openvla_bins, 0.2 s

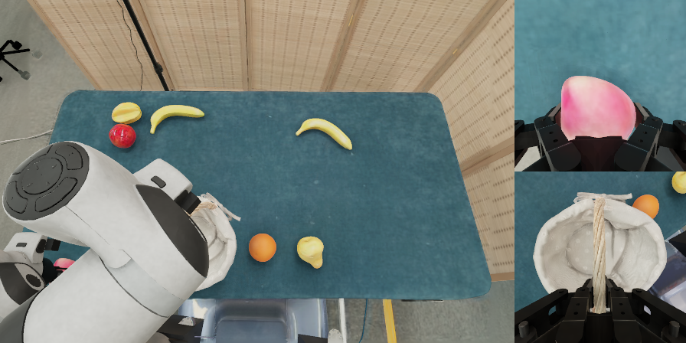R -167 125 519, -1 37 93, 79 57 -22, 7. L -522 284 756, -1 37 93, 100 4 -1, 73. Camera 851, 1 -36 -93

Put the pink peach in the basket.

128 128 128 128 128 128 0 128 128 128 128 128 128 100
